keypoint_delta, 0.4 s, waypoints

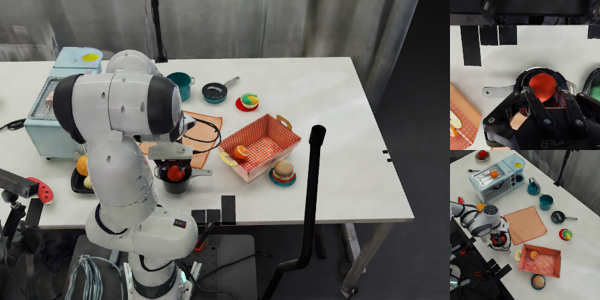R -169 1056 817, 0 99 -12, -100 0 -2, 40. Camera 1157, 0 76 65, 100 0 0

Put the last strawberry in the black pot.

R500518500463499500542499502
